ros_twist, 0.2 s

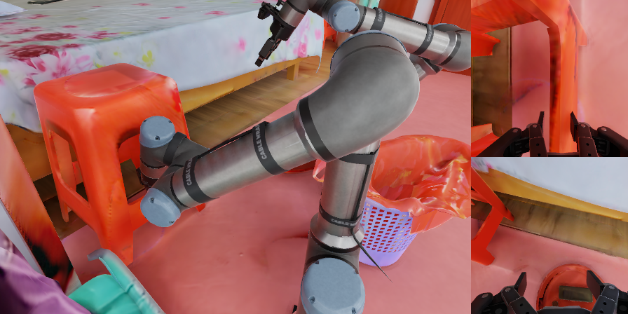R 370 -372 431, 50 -1 -87, -2 -100 0, 87. L 524 142 152, 33 -22 -92, -88 27 -38, 38. Camera 49 693 761, 30 -77 -56, -93 -37 0

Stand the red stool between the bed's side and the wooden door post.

right_twist: {linear: {x: 0.000, y: 0.000, z: 0.000}, angular: {x: 0.00, y: 0.00, z: 0.00}}
right_gripper: {position: 0.087}
left_twist: {linear: {x: 0.000, y: 0.004, z: -0.011}, angular: {x: 0.00, y: 0.00, z: 0.00}}
left_gripper: {position: 0.001}
